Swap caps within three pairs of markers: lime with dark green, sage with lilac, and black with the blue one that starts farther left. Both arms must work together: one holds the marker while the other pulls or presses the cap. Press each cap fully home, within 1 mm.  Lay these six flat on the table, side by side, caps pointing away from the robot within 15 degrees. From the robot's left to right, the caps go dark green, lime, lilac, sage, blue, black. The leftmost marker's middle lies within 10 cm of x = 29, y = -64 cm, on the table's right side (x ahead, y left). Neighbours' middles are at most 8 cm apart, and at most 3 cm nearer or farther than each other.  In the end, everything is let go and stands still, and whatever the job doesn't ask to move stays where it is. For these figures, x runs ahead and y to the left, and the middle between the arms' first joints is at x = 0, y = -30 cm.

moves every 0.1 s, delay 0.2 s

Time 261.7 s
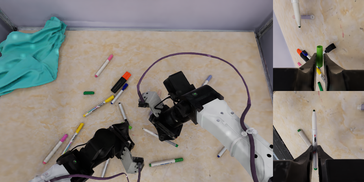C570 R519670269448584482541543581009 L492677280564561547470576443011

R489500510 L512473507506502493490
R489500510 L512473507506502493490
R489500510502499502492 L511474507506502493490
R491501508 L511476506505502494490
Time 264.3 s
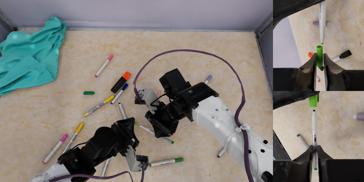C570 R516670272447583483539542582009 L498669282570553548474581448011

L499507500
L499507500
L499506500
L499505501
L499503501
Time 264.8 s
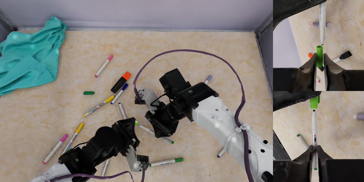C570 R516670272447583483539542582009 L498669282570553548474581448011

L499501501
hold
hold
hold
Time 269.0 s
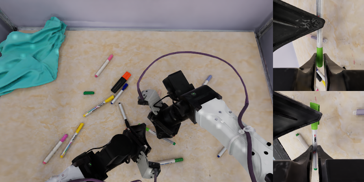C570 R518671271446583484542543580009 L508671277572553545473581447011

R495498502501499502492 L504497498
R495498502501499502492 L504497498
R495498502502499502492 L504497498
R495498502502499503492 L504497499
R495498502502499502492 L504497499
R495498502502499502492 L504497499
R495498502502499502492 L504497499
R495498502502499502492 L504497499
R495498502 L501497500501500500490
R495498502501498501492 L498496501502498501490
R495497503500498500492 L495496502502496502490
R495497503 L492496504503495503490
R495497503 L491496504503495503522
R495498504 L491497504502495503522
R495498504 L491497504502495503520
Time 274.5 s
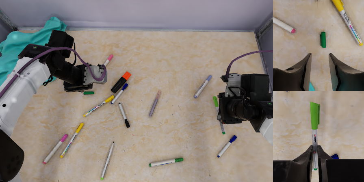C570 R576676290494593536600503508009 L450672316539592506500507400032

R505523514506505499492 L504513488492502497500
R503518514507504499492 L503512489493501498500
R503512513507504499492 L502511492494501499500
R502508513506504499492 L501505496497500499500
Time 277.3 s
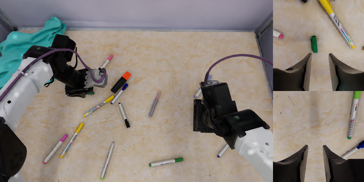C570 R555672282502593537600499497031 L451676312542591498499498400032

R468483496506508501500 L500498501
R467484496506509501500 L500498501
R461484493506509500500 L500498501
R466486495505507501500
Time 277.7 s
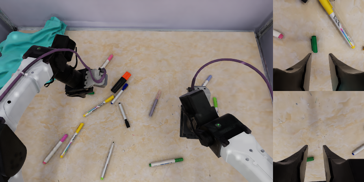C570 R544671277504593537600498495031 L451676312542591498499498400032

R468490494504508500500
R468493493503509500500
R461493491503509499500
R466492493503507500500
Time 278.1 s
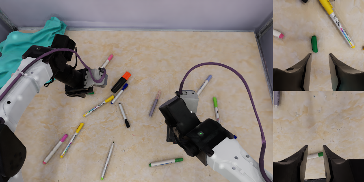C570 R534669273505592539600498492031 L451675312542591498499498400032

R468492493504508500500
R468492493504508500500
R461492490504508500500
R467493492504506500500
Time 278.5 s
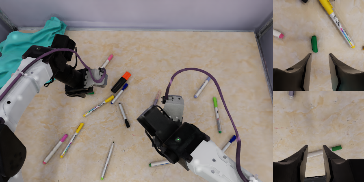C570 R523670269506592538599498488031 L451675312542591498499498400032

R468494492503507500500
R469495491504508499500
R460495490504508499500
R467496490504506499500
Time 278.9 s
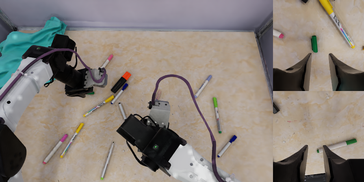C570 R512670265508592538599498485031 L451675312542591498499498400032

R469498490503506500500
R471498490503507499500
R463499489504507499500
R468499490504505500500
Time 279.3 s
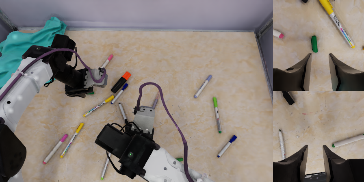C570 R502671262508592538598498483031 L451675312542591498499498400032

R473501490504505499500
R479500493504506499500
R477499495504505499500
R478500493504504499500
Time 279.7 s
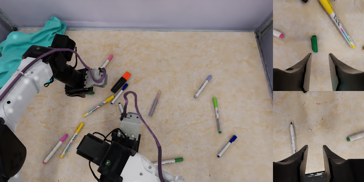C570 R491673257510592538598498479031 L451675312542591498499498400032

R482500494504503499500
R488498496504503499500
R490497498504503499500
R491496498504502499500
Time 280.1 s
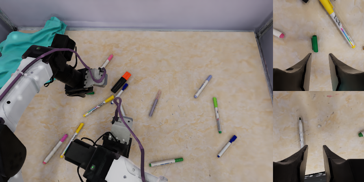C570 R484676255511592538597498476031 L451675312542591498499498400032

R490496498504502499500
R490497498504501499500
R490498497503501499500
R492497498503501499500
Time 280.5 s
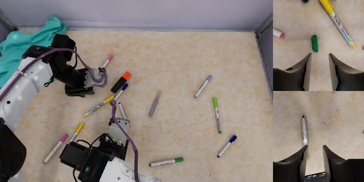C570 R482676254512592538597498475031 L451675312542591498499498400032

R495496499503501499500
R497494500504501499500
R498494500504501499500
R497494500504500499500
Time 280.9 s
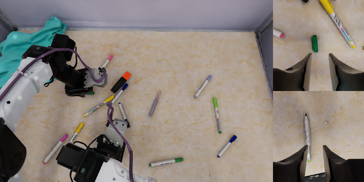C570 R480677254512592538597498474031 L451675312542591498499499400032

R497494500504500499500
R498495500503500500500
R500497501
R502499501
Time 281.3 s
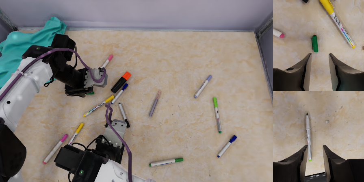C570 R479676253512591540597499474031 L451675312542591498499499400032

R501499501
hold
hold
hold
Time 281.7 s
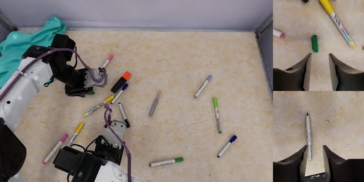C570 R480676254513590541596498474031 L451675312542591498499499400032

hold
R496502499 L500504502
R493504497 L500507504500498500500
R488511495 L500516507500496500500
R485518492 L500523509499495500500
R488517492499499500500 L500524507498495500500
R490518495 L499530504497496501500
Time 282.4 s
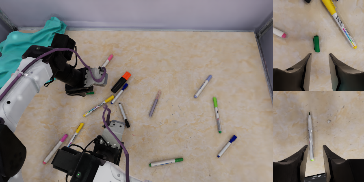C570 R478677253513590541596499473031 L452675313542591500500501400032

R491515498 L498534501495496501500
R492515499 L498537499494497501500
R494516499 L498537495493497501500
R496517498 L497536493493498501500
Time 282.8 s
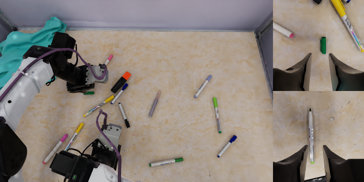C570 R477681252514590541597497474031 L452676317543590505503504400032

R498518497 L497534492493498501500
R500520497 L497534492494498501500
R502520496 L497534491493498501500
R503519496 L497533491493499501500
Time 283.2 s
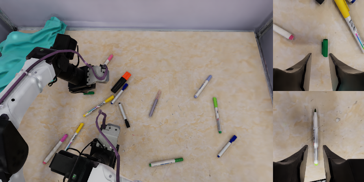C570 R475683252512590541597499474031 L452679317543590505504504400032

R503517496 L497531492493499501500
R502515496 L497530491493499501500
R502514496 L497529491493499501500
R503513496 L497527490493499501500
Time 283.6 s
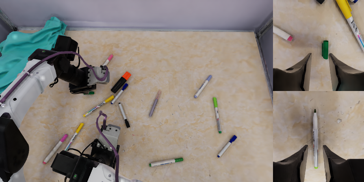C570 R475685252512590541597499474031 L452681318543590506504504400032

R503512496 L496527490493499501500
R504511496 L496527489493499502500
R504511496 L496527489493499502500
R503510496 L497524490493499501500
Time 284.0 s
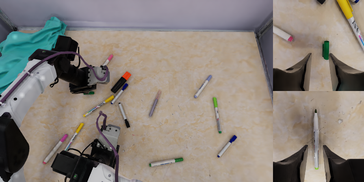C570 R474686252512590541597499474031 L452681318543590506504504400032

R501506497 L498515494496499501500
R500505497 L499504499
R500505498 L499504499
R500505498 L499504499
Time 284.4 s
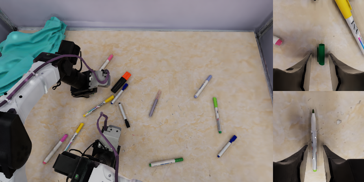C570 R475687252513590541597498474031 L452687315542591501505499400032

R500505498 L498504499
R500505498 L499504499
R500504498 L499504499
R500505498 L499504499
R500505497 L499504499
R500505498 L499504499
R500505498 L499504499
R500504498499500500469 L499504499499500500468
R500504498499500500469 L499504499499500500468
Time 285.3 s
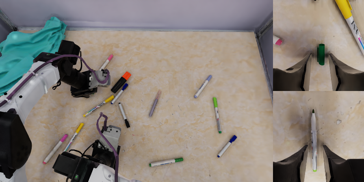C570 R475687252513590542597498474031 L452687315542591501505499400032

R502504497499500499480 L498504498499500500480
R501502497498500499492 L498504499499500500488
R502502497498500499492 L498504499499500500488
R501502497498500499492 L498504499499500500488
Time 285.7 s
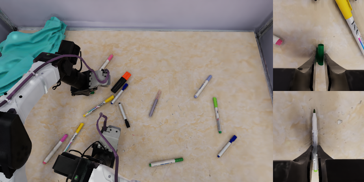C570 R475687252512590542597499474009 L452687316542591501505499400013

R501500497 L498503499
R502498497 L499503499
R501488497 L499503499
R501479497 L499503498
R502465498499499500492 L499503498
R502450500499498501492 L499503499
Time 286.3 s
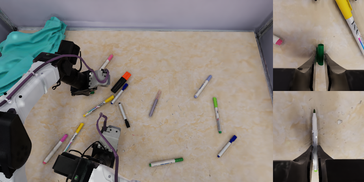C570 R475687252513590542597499474009 L452687316543590501505499400013

R500452501500498502492 L499503499
R505448504500493505492 L499503499
R512445506501487507492 L499503499
R522447510501480509492 L499503499
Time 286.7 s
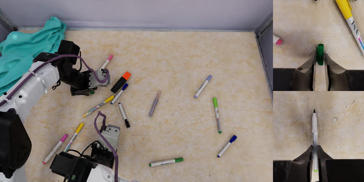C570 R476683251514590541597496475009 L452687316543590501506499400013

R526453513501476511492 L499503499
R526464519501473513492 L499501499
R522472521501471514492 L499498499
R518477520501469515492 L499487499
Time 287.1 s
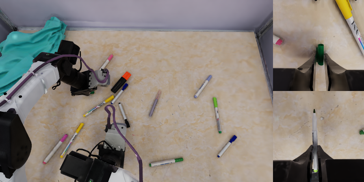C570 R485674251505591541600499491009 L452687316543590501506499400013

R515477518501468515492 L499477499
R513476518501468516492 L501462498501501501490
R512477518501468516492 L504448497504502501490
R505478514502474514492 L506447499505502500490
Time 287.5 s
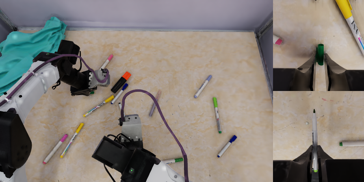C570 R496673255489593536599506514009 L451687315542591500506498400013

R506479513501474514492 L516442496513505499490
R508479513501472514492 L525436492520508498490
R516480514500469515492 L534436485527512498490
R521479516500468515492 L544439485533515497490
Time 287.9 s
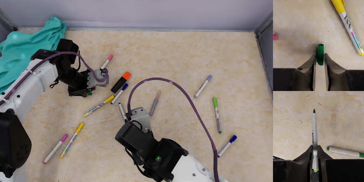C570 R502672258474593528593515534009 L450684312540592497506495400013

R520479514500467516492 L548448489536516495490
R518479511499465515492 L547457492537515494490
R521482508498465514492 L545462496538514492490
R523483506497464513492 L546462497538514491490
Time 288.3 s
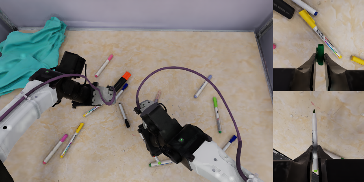C570 R510672263463591518583524550009 L458676302540591507494510401013

R520483508496465513492 L548459499539514489490
R517482511496466513492 L550457500540514488490
R502482513497470513492 L550457499540514486490
R490484514498475512492 L551457498539514485490
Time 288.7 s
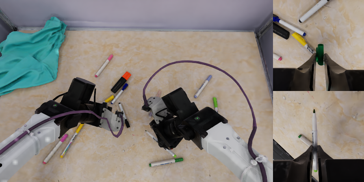C570 R521673266454589497563535569009 L468678292545586522479534408013

R480484512500482510492 L550457500538513484490
R478484510501489509492 L548455503536512484490
R479482507502493508492 L543454506532509484490
R482480506502495508492 L539452508528507485490
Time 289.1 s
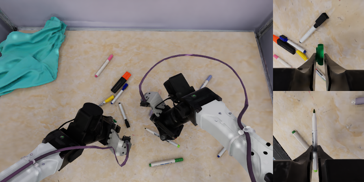C570 R521674271451586484547541578009 L478680284554577534470556423013

R486480505502496508492 L536451509524505485490
R489480505501497508492 L534453508521504486490
R490481504501497507492 L530456506518504488490
R490481504501497507492 L527460505515503489490
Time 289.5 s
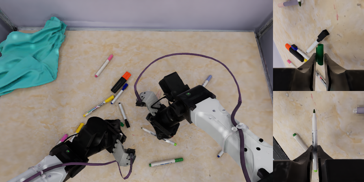C570 R518674271451586483544541580009 L485680282561568541468569435013

R491481505502498507492 L523463505513503490490
R492483504502498507492 L522466504511502491490
R495488502501499505492 L522468502510502491490
R498492500 L523469501509502492490
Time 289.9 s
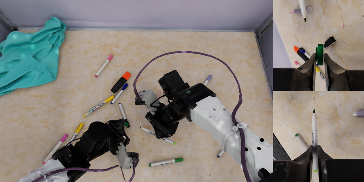C570 R517672272449584482542542580009 L488678282564563545469574440013

R500494501 L521471502508502492490
R501496502 L517472503507501493490
R501496502 L516471505507501493490
R500497502 L515470505507501492490
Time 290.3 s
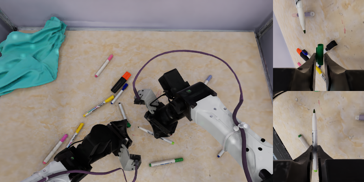C570 R516670271446582481539544580009 L491677281565561545469576442013

R500497501 L516470504507501492490
R500497501 L516471504507501492490
L515472504506501493490
L511474505505500493490
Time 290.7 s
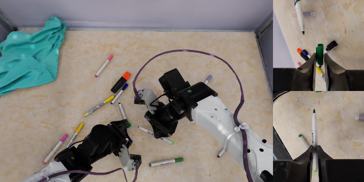C570 R516670272446582482539544581009 L491677281565560546469576443013

R501502501 L507478506504500494490
R501502501 L505482506503499496490
R500502501 L503490504
L501498501
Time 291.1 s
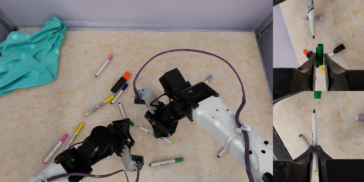C570 R516669272446582482539544581009 L494671282568555548473580447013

L499503499
R501502501 L498505498
R501502501 L499505498
L499504498
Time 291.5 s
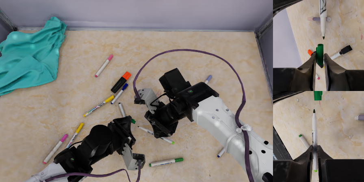C570 R516669272446582482539544581009 L495669283569553549474581448013

L499504498
L499504498
L499503499
L499502499
L499502500
hold
